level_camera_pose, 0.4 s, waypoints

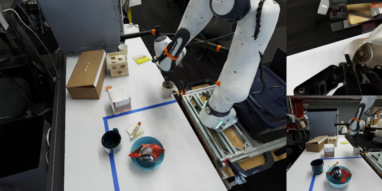R 172 783 784, 22 97 -1, 0 -1 -100, 7. Camera 871, 0 76 64, 100 0 0
R543696446522597499500499400007

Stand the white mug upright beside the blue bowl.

R541667430523597499500499400000
